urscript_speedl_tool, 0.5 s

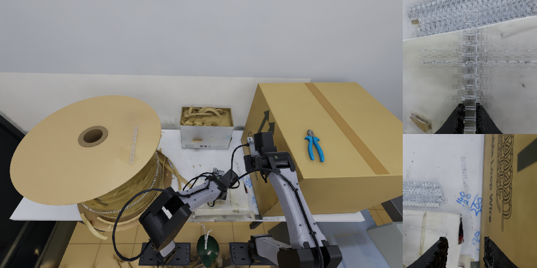R 240 645 381, 7 87 50, 99 -13 7, 32. L 82 834 328, 0 93 37, 99 7 -16, 12. Camera 959, 2 76 64, 100 -2 0

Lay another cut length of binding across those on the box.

speedl(in_tool([0.010, -0.008, 0.144, -0.01, -0.10, -0.05]), a=5) # right
rq_move(174) # right
speedl(in_tool([-0.002, 0.000, 0.000, -0.01, 0.00, 0.01]), a=5) # left
rq_move(255) # left
